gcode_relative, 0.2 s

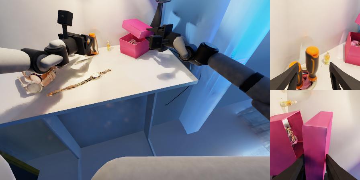R 640 2 106, 63 77 -5, 18 -9 98, 32. L 608 263 99, 93 -33 -16, -33 -94 1, 48. Base. Camera 64 62 348, 70 0 -72, 0 -100 0

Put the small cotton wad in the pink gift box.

T1 G91 G1 X-1.9 Y2.8 Z-2.7 A-0.3 B0.2 C0.4 S29.8
T2 G91 G1 X0.0 Y0.0 Z0.0 A0.0 B0.0 C0.0 S48.8
